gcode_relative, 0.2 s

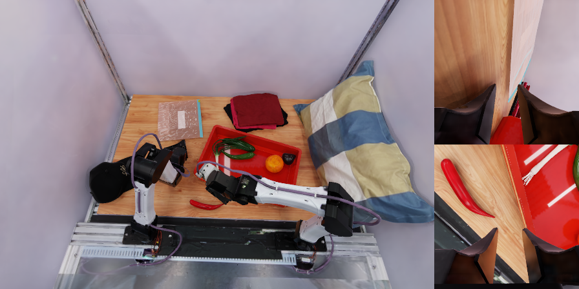R 161 8 128, 45 33 -83, 80 -56 21, 35. L 433 216 23, 90 23 -38, 36 9 93, 32. Camera -166 32 995, 53 1 -85, 3 -100 1

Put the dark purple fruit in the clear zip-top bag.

T1 G91 G1 X12.4 Y-18.5 Z4.2 A1.0 B-1.2 C-8.3 S36.2
T2 G91 G1 X0.0 Y0.0 Z0.0 A0.0 B0.0 C0.0 S32.4
